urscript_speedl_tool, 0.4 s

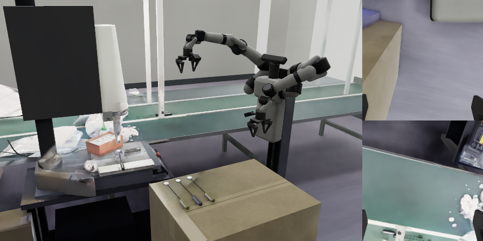R 39 382 1940, -1 100 0, -83 0 -56, 89. L 443 691 1678, 0 100 1, 83 -1 55, 89. Base. Camera 867, 0 34 94, 100 0 0

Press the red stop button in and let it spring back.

speedl(in_tool([0.000, 0.000, 0.000, 0.00, 0.00, 0.00]), a=5) # right
rq_move(2) # right
speedl(in_tool([0.000, 0.000, 0.000, 0.00, 0.00, 0.00]), a=5) # left
rq_move(3) # left
set_base([0.048, -0.012, -0.027])
